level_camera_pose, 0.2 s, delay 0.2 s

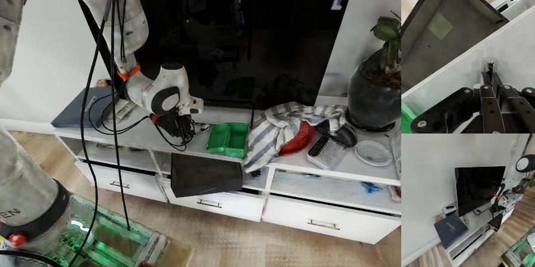R -138 681 623, -4 100 -3, -65 0 76, 7. Camera 702, -8 72 69, 99 11 0
R466670406496600497435500576007

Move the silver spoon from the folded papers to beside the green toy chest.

R466673406496600497435500576000
